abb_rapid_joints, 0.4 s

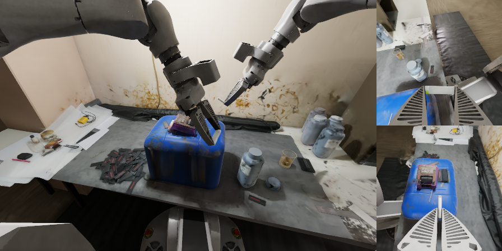R joints 42 -47 -124 -84 62 -32 62, 340 -137 359, 14 47 -87, 98 -20 5, 7. L joints -21 44 93 -110 -50 36 -66, 150 -55 336, -18 -49 -85, -91 41 -5, 68. Base. Camera -235 24 615, 84 0 -54, 0 -100 0
T_ROB_R: MoveAbsJ [41.9,-47.1,-124.0,-84.1,61.5,-31.7,62.5], vmax, fine, tool0;
T_ROB_R: g_MoveTo 7.3;
T_ROB_L: MoveAbsJ [-21.4,43.9,92.9,-110.4,-50.3,36.3,-66.0], vmax, fine, tool0;
T_ROB_L: g_MoveTo 67.7;
Set_base [0.0,0.0,0.0];

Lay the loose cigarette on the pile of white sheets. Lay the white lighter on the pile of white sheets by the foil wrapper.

T_ROB_R: g_MoveTo 8.2;
T_ROB_L: g_MoveTo 64.9;
Set_base [3.7,19.1,1.1];
